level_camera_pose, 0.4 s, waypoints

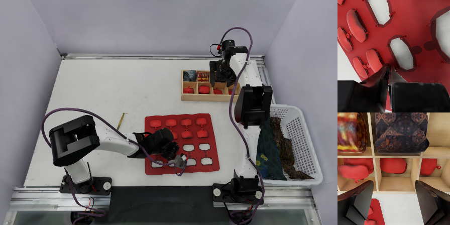R 263 857 665, 0 95 32, 100 0 0, 65. L 16 927 386, 57 76 32, -40 59 -70, 0. Camera 944, 1 86 51, 100 -1 0
R566714416500595532600500500065 L504732347557576532460559430000

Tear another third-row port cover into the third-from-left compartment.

R563711413500594533600500499064 L498737344555578532459558430000
